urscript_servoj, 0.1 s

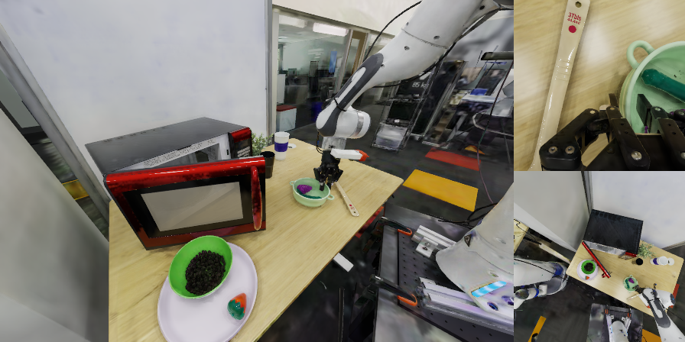R joints -15 18 -9 -135 28 136 -8, 415 -134 42, -13 36 -92, 67 72 19, 30. Camera 324 505 502, 50 -68 -54, -81 -58 -1
servoj([-0.2625, 0.3205, -0.1526, -2.3496, 0.4852, 2.3692, -0.1350])
rq_move(167)

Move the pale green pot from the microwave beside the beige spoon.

servoj([-0.2631, 0.3033, -0.1608, -2.3425, 0.4679, 2.3449, -0.1241])
